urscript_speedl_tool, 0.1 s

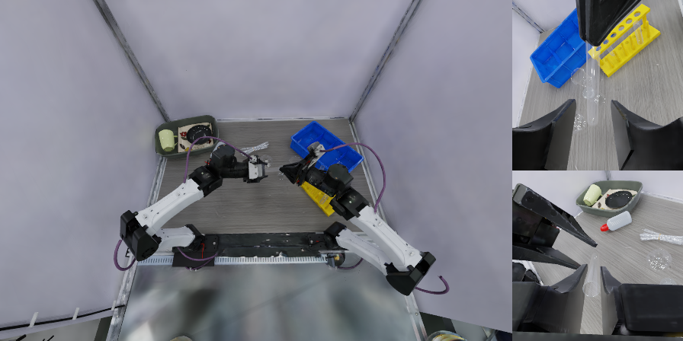R 88 640 376, -77 5 64, 62 32 72, 15. L 17 676 387, 94 30 18, 4 43 -90, 40. Camera 966, -2 87 50, 100 3 0

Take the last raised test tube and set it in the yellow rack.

speedl(in_tool([-0.056, 0.030, -0.029, 0.05, -0.36, -0.08]), a=5) # right
rq_move(255) # right
speedl(in_tool([-0.078, -0.033, -0.120, 0.22, -0.20, -0.26]), a=5) # left
rq_move(137) # left
